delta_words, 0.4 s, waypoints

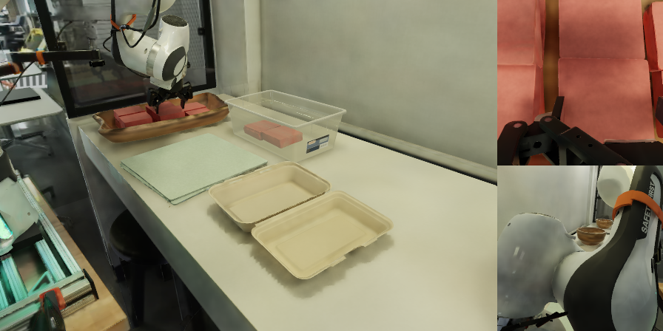R -291 340 1136, -27 85 45, 86 1 50, 88. Camera 409, -2 45 89, 100 5 0

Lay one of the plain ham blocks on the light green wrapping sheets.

R left 6 down 15 away 2 tipaway 1
